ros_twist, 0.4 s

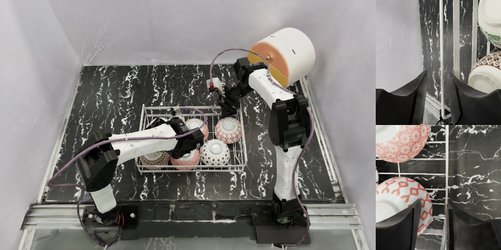R 398 -118 98, -7 64 -77, 99 -1 -10, 35. L 245 180 167, 69 58 -44, -5 -56 -83, 27. Camera -194 8 960, 52 2 -85, 0 -100 -2

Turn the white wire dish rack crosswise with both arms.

right_twist: {linear: {x: -0.030, y: -0.008, z: 0.125}, angular: {x: 0.30, y: -0.05, z: -0.73}}
right_gripper: {position: 0.034}
left_twist: {linear: {x: 0.057, y: -0.123, z: 0.008}, angular: {x: -0.50, y: 0.30, z: -0.36}}
left_gripper: {position: 0.071}
